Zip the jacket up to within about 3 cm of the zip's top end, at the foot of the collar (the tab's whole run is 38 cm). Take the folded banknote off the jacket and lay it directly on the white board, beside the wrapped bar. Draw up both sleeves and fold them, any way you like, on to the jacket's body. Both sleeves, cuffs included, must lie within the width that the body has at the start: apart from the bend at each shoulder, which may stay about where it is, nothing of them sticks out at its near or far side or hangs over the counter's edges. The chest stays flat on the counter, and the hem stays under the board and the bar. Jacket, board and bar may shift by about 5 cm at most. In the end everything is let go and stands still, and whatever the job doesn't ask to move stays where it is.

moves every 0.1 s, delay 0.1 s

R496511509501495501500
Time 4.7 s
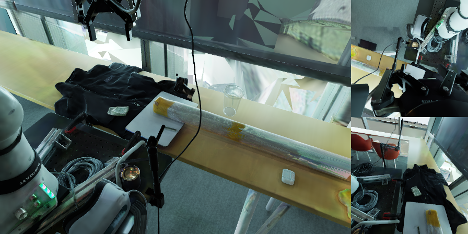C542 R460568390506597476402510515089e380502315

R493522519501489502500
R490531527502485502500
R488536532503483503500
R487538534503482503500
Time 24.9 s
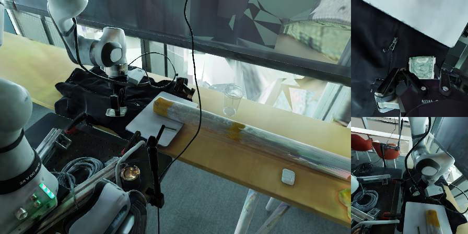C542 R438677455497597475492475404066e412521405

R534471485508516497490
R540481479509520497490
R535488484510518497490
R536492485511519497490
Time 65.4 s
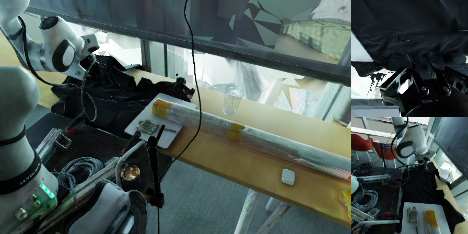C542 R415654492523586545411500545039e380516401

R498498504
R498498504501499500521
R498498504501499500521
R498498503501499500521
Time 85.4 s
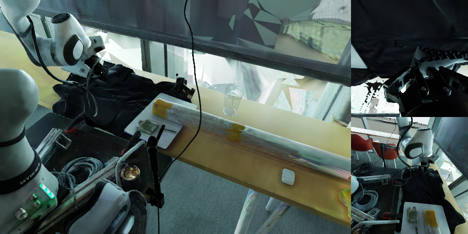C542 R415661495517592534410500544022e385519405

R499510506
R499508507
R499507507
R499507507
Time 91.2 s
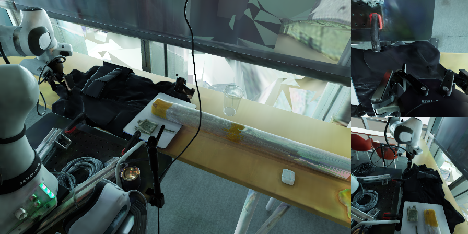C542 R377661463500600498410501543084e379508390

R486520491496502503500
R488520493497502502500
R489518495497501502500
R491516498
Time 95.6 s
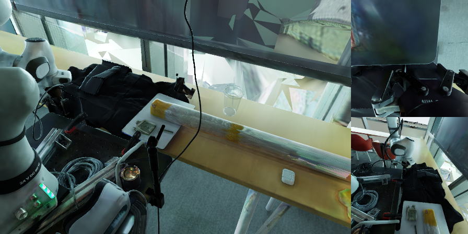C542 R369686455496600493410499545084e375522405

R498523503
R498521503
R498520504
R499520504
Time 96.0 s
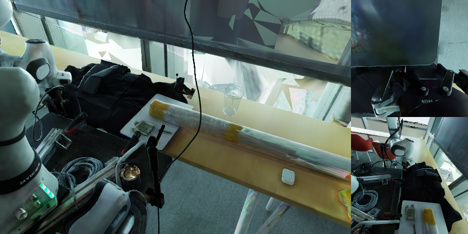C542 R369687455496600493410500544084e375523406

R499519504
R499519504
R499519504
R499519504
R499519504
R499519504
R499519504
R499519504
R499519504
R499501505
R500484507
R500473507
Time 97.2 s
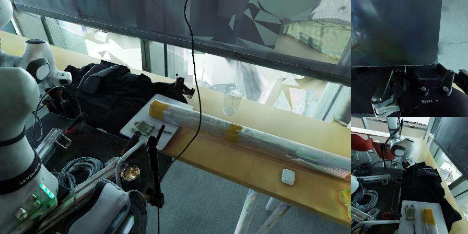C542 R369687456496600493410500544084e375523405

R501463506
R502462503498500500490
R502465498497500499490
R503475494497501499506
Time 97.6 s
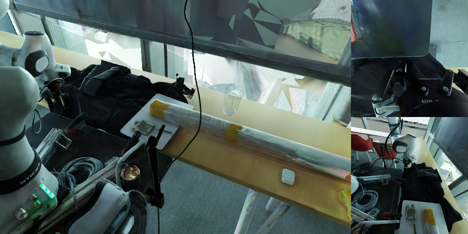C542 R369680460495600494410498544078e375519402

R504485491497501498514
R504492490498501498513
R504495490498500498500
R504496491
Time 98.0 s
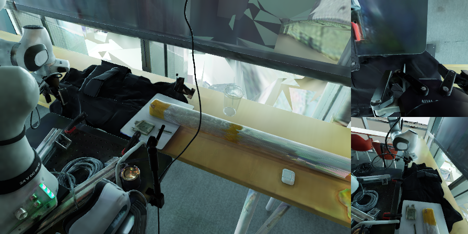C542 R369676460495600494410498544088e376516399

R504495492
R503495494
R502496496
R501497497
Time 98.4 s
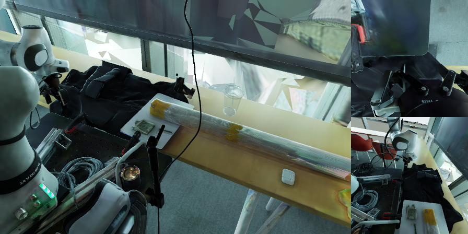C542 R370675458496600493410500544088e376515398

hold
hold
hold
hold
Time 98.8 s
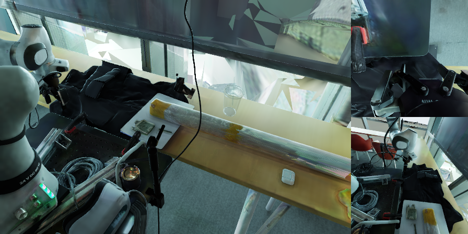C542 R370674457496600492410500544088e376515397

hold
hold
hold
hold
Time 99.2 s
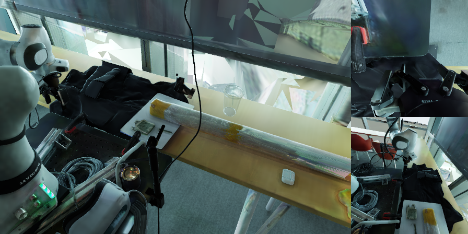C542 R370674457496600492410500544088e376515397

hold
hold
hold
hold
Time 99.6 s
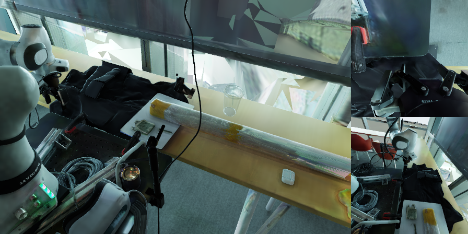C542 R370674457496600492410500544088e376515397

hold
hold
hold
hold
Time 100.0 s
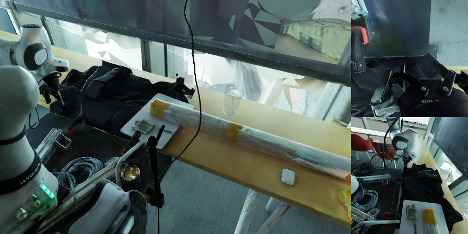C542 R370674457496600492410500544088e376515397

hold
hold
hold
hold
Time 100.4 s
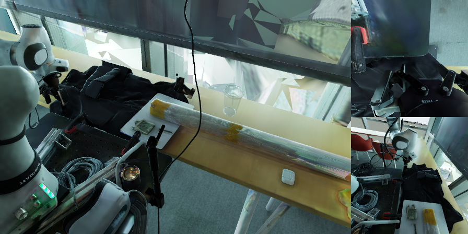C542 R370674457496600492410500544088e376515397

hold
hold
hold
hold
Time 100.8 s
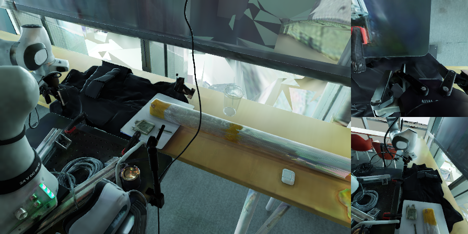C542 R370674457496600492410500544088e376515398

hold
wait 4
R498503501
R496505501
R495507501
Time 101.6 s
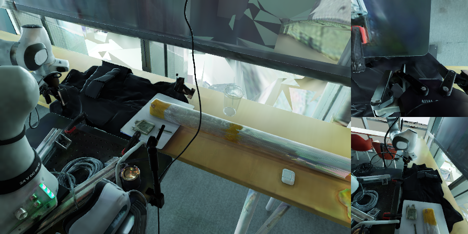C542 R370675458496600492410500544088e376515398

R493508501
R493509501500501500500
R492509502
R494507502
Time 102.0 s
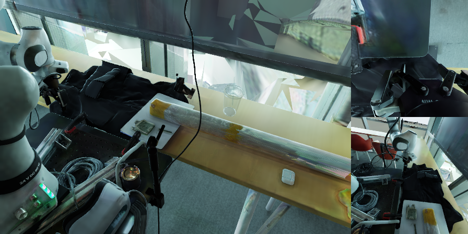C542 R368677458497600491410501544088e375517399

R495504502
R496502501
R497501501
R497500501
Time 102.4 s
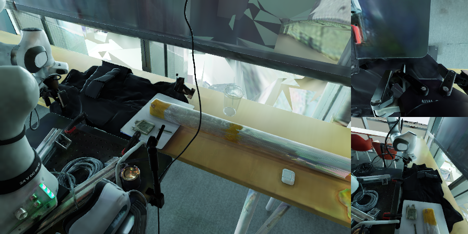C542 R368678458497600491410501543088e374518400

R497500501
R497500501
R497500500
hold
hold
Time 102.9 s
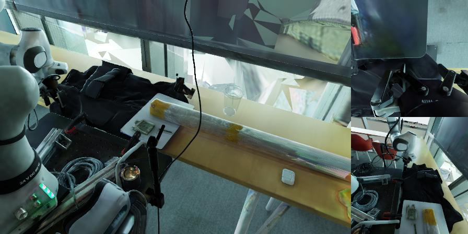C542 R367678458496600492411500545088e374518400

hold
hold
R501504498
R500508498
R500512498
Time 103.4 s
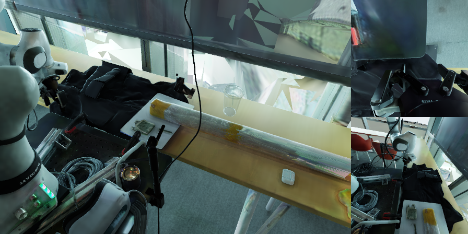C542 R367679458496600492411500545088e374518401

R500515498
R501515499
R501514500
R501511502
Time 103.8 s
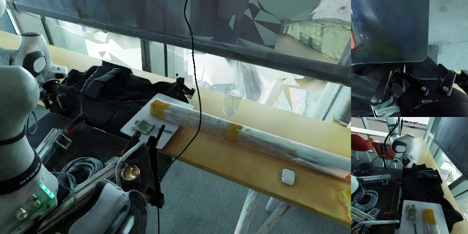C542 R367683456497600492411501546088e373520402

R500510503
R501510503
R501510503
R501508503
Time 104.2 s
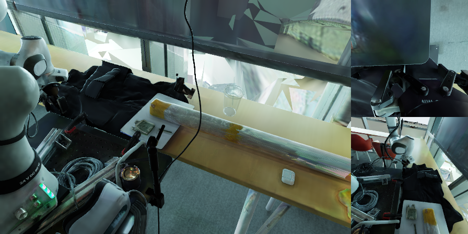C542 R367685456497600492411501546088e372522404

R501505504
R501503504
R502502504
R501501504
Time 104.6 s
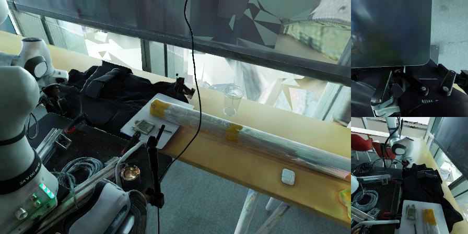C542 R367686456497600492411501547088e372523405

R501501503
R501500503
hold
hold
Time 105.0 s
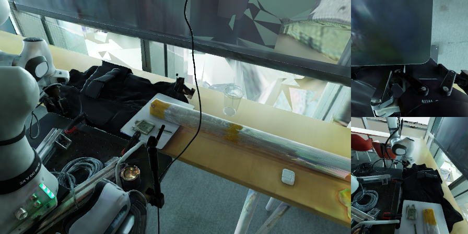C542 R367686457497600492411500545088e373523405

hold
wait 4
R500503499
R500506498
R500509498
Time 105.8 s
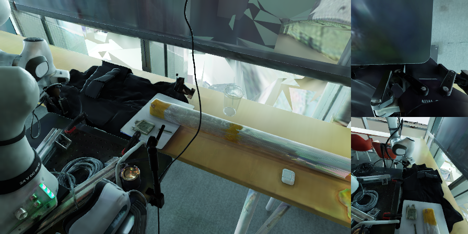C542 R367687457496600492411500545088e373524406

R500510499
R500508501
R501505502
R501503502
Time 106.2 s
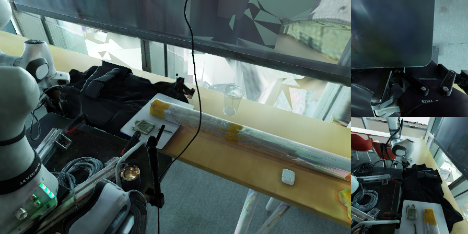C542 R366689456496600491411501545088e373525407

R501501502
R501501502
R501501502
R501501502
hold
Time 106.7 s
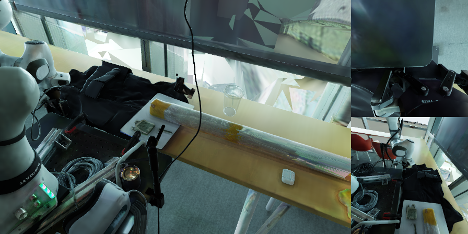C542 R367689457496600491411500545088e373525407

hold
R500503500
R500505499
R500508499
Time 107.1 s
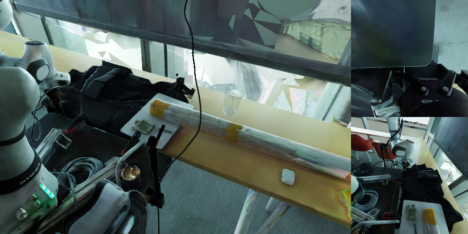C542 R367690457496600492411500545088e373526408

R500508500
R500506500
R500503501
hold
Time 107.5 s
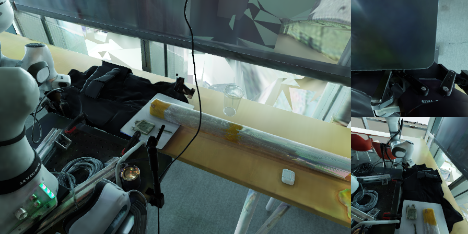C542 R367692457496600492411500545088e373527409

hold
hold
R500500500500500500460
R500500500500500500460
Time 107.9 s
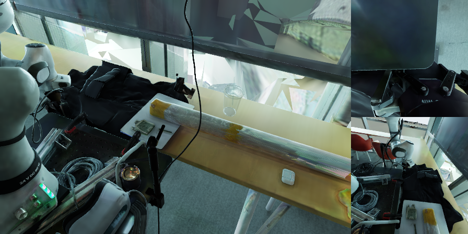C542 R367692457496600492411500545086e373527409

R500500500500500500460
R500500499500500500460
R500500499500500500460
R500500499500500500460
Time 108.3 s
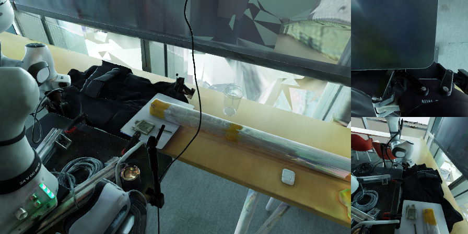C542 R367692457496600492411500545081e373527409

hold
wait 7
R502485501
R503469504
R503454509495501503490
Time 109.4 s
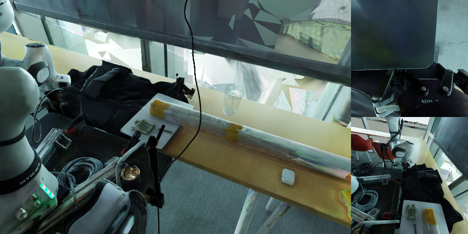C542 R367692457496600492411500545081e373527408

R504441513489501505490
R506435521484502507490
R508435529482502508490
R511443537481502508490
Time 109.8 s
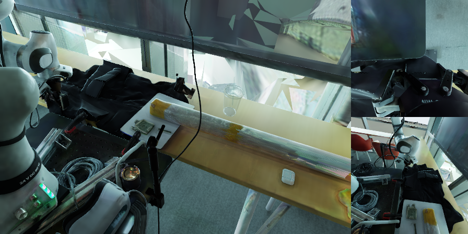C542 R367680460490598482412500547081e377522405

R513452542481501508490
R513465544482501507490
R512476543484501505490
R510485540487500503490
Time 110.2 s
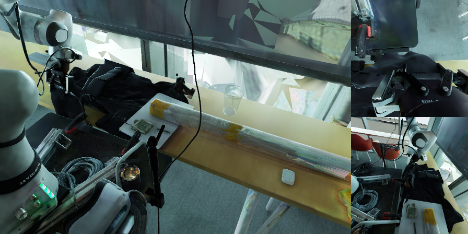C542 R371665471478590464413499549081e384523408

R507493530491499500490
R507496528493499499490
R507498527494498499490
R508497527495498499490
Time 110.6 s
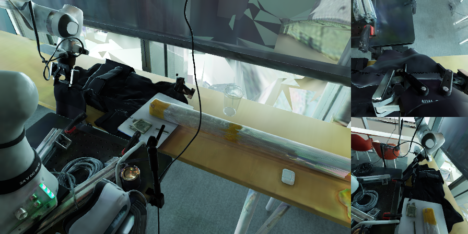C542 R372664476474586456414500550081e387529413

R509498527495498499490
R508500525496498498490
R508501524497498498490
R508501524498498497490
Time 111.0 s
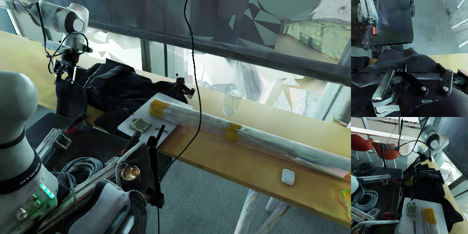C542 R373662479472583451414500551081e388533416

R508502524498498497490
R508503522499498497490
R507503519499498497490
R506504516500498497490
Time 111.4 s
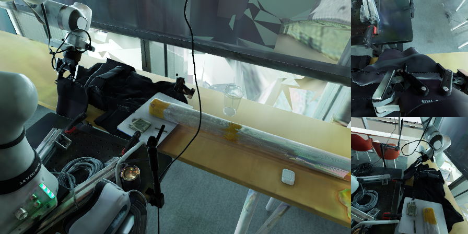C542 R374662482471580448414501550080e389537419

R505505514501498496490
R504505513502498496490
R504505513502498496490
R504505513502498496490
